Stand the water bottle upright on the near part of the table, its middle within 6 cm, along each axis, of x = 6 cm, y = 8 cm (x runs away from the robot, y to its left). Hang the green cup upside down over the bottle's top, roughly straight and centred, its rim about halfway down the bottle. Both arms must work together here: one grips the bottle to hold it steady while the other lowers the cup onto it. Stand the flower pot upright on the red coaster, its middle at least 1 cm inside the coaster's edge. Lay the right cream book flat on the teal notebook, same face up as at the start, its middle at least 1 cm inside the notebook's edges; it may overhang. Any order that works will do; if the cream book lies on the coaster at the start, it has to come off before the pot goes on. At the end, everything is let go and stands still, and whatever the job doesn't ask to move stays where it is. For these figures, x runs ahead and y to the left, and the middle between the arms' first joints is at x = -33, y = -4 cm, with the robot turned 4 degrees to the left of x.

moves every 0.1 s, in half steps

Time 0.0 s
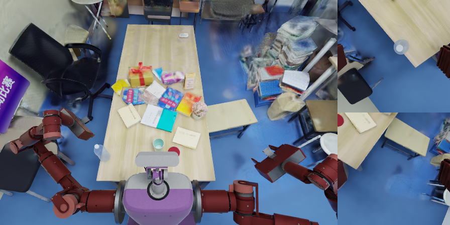C557 R614703327498582557580467550093e677701255 L398720366502596528573518434093e332709341

R499512513498498501500 L518510508500502500460
R498524522497494499500 L537518517499504498460
R496540538493492499500 L562532526499508496460e517492515
R495552552490490497500 L581542534499512496460e524492523
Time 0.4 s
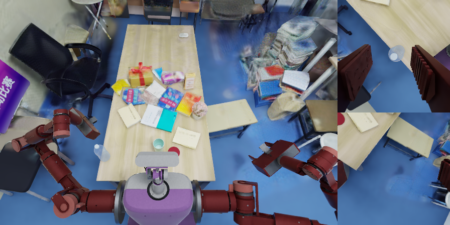C557 R613708333496583555578469554093e677701256 L406724369505596527571516431039e333709343

R494564561488488498500 L589548538499512498462
R492572566488486498500 L596552539497512497477
R487574564488486498500 L597554538497512497500
R484576561487488499500e495470515 L596556539499512496500
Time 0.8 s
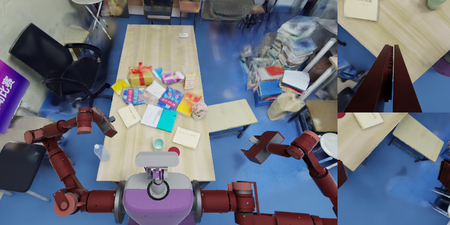C557 R611723347491588547572473564093e679701261 L426735377510596525564513424000e343710352

R481578559487488499500e492458518 L595558537499514496500
R480578558488488498500 L593560538497514497500
R476580553488488498500 L593564538497512497500
R473580550488486498500 L592564536499512496500
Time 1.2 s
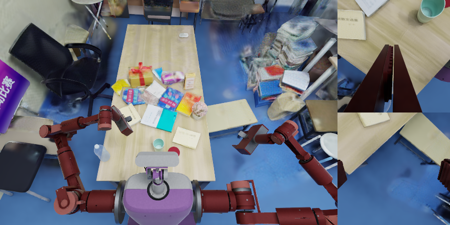C557 R605742362487592538565479573093e676690269 L449750386516596521555509417000e356717361

R470582549488486498500 L592564536499512496500e564544537
R469584545488488496500 L592566536497512497500e567544533
R465584542488488496500 L591570534497512497500
R463584541488488498500 L590568535499512496500
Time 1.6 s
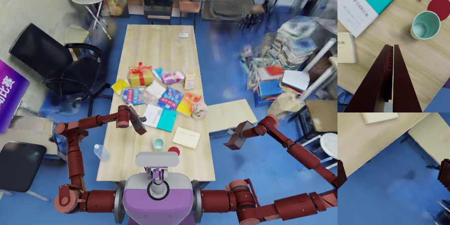C557 R599761372486595529558484580093e671678285 L468765393520596518547506412000e370725368

R462584539488488498500 L587570534499512496500
R460584535488488498500 L587572534499510496500
R457586532488488498500 L589572533499510496500
R455584533488488498500 L589572533497512497500
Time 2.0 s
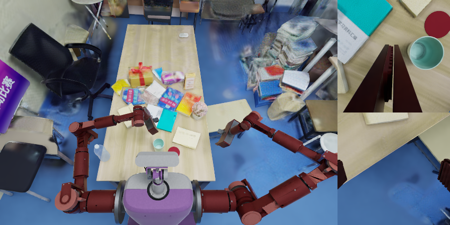C557 R590779381485597520551490585093e663673307 L487780401525596514540503408000e383732371

R454584531489488500500 L587574534497512497500
R453584528489488500500 L586576532499510498500
R450584527490488497500e446516602 L584576531499510498500
R450582525490490497500 L584576531499512496500
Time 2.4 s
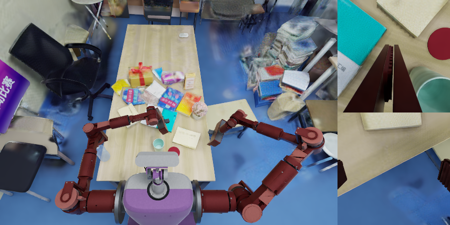C557 R582795387484598513545495589093e654675327 L502794407528596511532501405000e396738372

R456570520491490499500 L576570528499510496500
R464560517494492500500 L567562522497508499500
R475540512496494500500 L550542517
R483524505496496500500 L533526508499502498500
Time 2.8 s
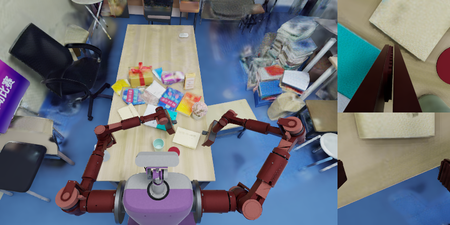C557 R574809392484598507540500592093e646682341 L517808413530595508526499404000e411743371

R490510502 L517512504
R496500500 L504502500
R497496499 L503500501
R497494499
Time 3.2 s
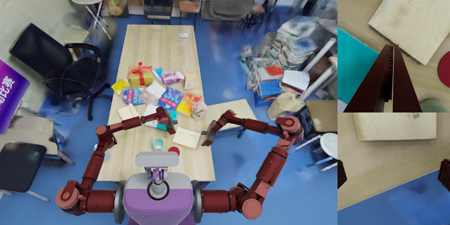C557 R573810392484598507539500592093e645683342 L518809413531595507526499403000e412744371

hold
hold
hold
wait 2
R497522503 L495520498
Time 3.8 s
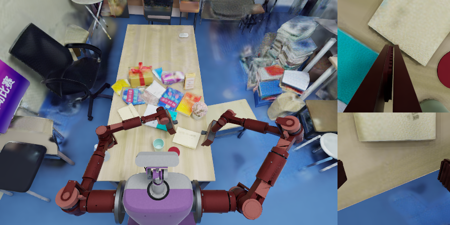C557 R573810392484598507539500592093e645683342 L518809413531595507526499403000e412744371

R494542507500498500500 L491542495
R491562506 L489564494
R491574506500496500500 L486576493
R494568502 L489570494
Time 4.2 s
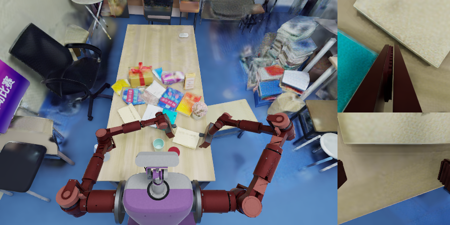C557 R571823393483598506537500593093e641689349 L516823412531595507526499403000e410751369

R496558501 L493560494
R493542503 L502542499
R488530503 L510530503
R484514504 L517514506
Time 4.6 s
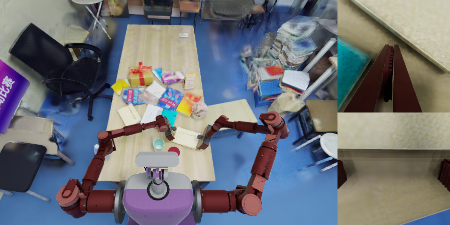C557 R569832394484598506537500593093e638694354 L517831412531595507526499403000e411755368

R481502506 L520504507
R481498507 L520500501
R483498507 L518498497
R491500504 L510498498
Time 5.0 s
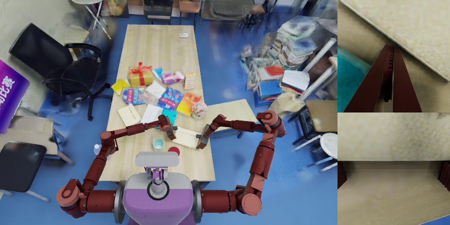C557 R568832395485599506538500593093e636694355 L519832414529595508526500403000e415755367

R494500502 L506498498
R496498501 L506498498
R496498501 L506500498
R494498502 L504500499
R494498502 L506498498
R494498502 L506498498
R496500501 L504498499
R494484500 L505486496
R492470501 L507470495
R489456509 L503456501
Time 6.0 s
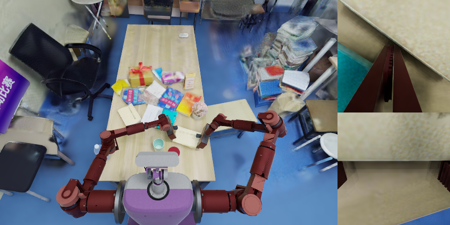C557 R567828395486599505538501593093e636693355 L518828413529596508526500403000e415753368

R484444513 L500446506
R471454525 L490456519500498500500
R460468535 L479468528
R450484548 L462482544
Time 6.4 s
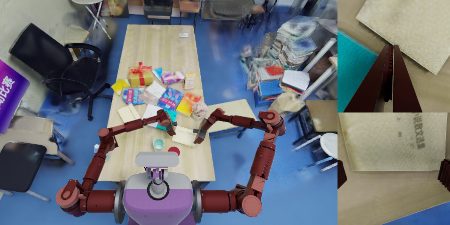C557 R560819402484598506537500593093e632690356 L516820417530595508526500404000e413749369

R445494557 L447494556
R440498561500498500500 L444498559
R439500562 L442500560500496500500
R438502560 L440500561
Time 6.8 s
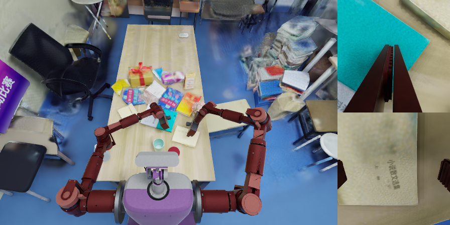C557 R547819416484598507536500593093e620696363 L504819430530595508527500404000e409748370

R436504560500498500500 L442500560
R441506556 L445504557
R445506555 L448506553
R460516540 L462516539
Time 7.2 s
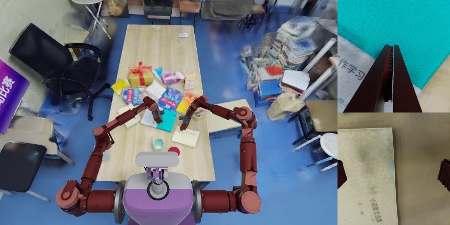C557 R535820428484598507536499593093e608703369 L493820442530595509528500404000e407747370

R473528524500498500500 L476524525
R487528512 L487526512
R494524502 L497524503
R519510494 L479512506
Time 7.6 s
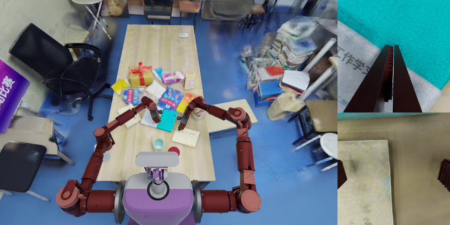C557 R533825430483598506535500594093e605707370 L490825445530595508528500404000e407749370

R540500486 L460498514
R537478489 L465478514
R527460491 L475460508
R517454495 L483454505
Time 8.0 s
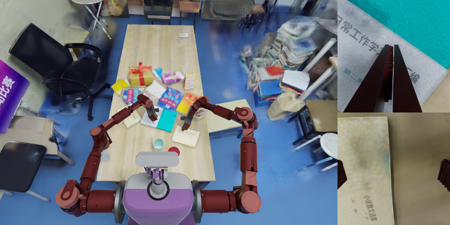C557 R539821428484598506535500594093e610703368 L484821447530595508528500404000e403747371

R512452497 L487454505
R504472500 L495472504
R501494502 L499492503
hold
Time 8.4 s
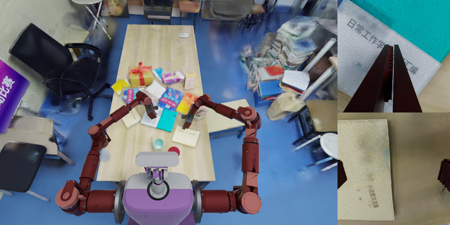C557 R541815428484598507535499594093e613699367 L482814448530595509528500404000e401744371

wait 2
R512500487 L513502484500496500500
R524502475 L524502469
R544504459499500496500 L540504449500494500500
R557506443 L555506433500490500500
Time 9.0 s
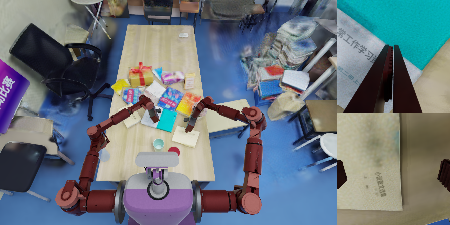C557 R547816420485599505534500594093e619696364 L489815439529595510533499406000e399746371

R564508435499502496500 L563508421500492500500
R571508430 L568506417500492500500
R571506430499500498500 L568506417502492499500
R568506429499500496500 L568508417502492499500
